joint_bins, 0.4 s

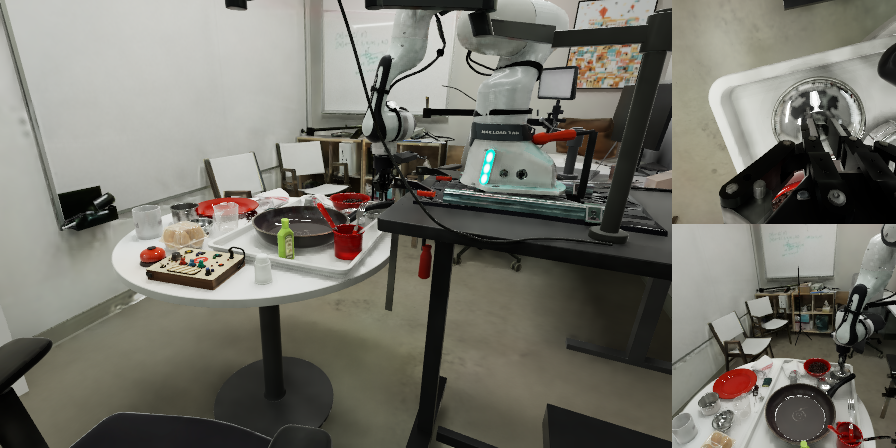R joints -43 49 0 -124 -2 170 -28, 370 -337 77, -4 2 -100, 21 98 1, 16. Camera -16 935 430, 39 -86 -33, -91 -42 0

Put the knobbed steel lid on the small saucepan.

133 130 127 128 129 130 132 0
